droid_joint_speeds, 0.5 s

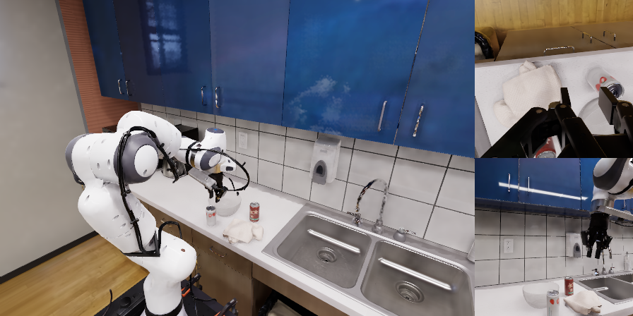R joints 6 -28 8 -149 14 129 7, 405 132 270, 11 16 -98, 6 98 17, 36. Camera -327 -530 856, 75 55 -37, 59 -81 0

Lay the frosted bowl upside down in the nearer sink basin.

[-0.04, 0.26, 0.24, 0.10, -0.21, 0.38, 0.31, 0.59]
